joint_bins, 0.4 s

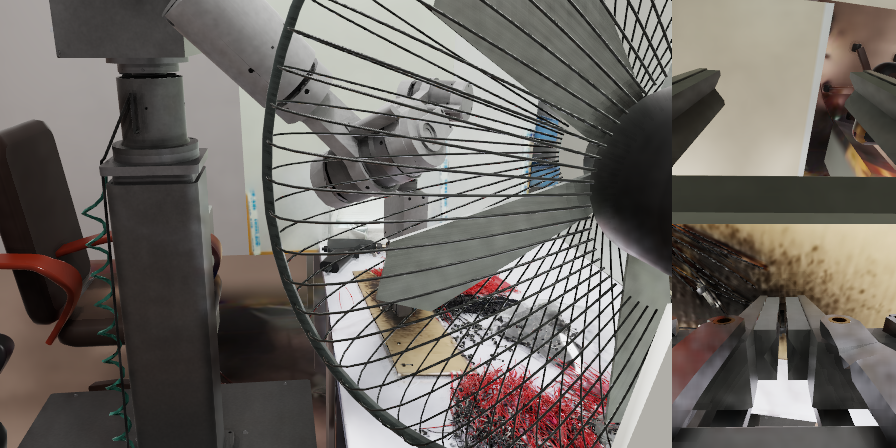R joints 140 -96 -124 -64 29 102 45, 345 -72 38, 1 0 -100, 17 -99 0, 4. L joints 49 56 -74 -113 -66 131 24, 367 485 273, -7 3 -100, -100 -7 7, 74. Camera 143 -985 476, 9 95 -30, 100 -10 0

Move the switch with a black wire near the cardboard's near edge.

123 128 133 124 123 129 82 5 128 128 128 128 128 128 128 253
